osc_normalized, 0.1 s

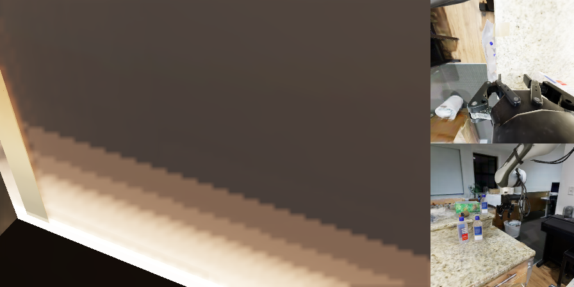R 572 -11 160, 5 1 -100, 0 100 1, 64. Camera 129 945 849, 31 -68 -66, -91 -41 0

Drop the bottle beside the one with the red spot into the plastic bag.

[0.035, 0.078, 0.031, -0.001, -0.007, 0.000, -0.48]
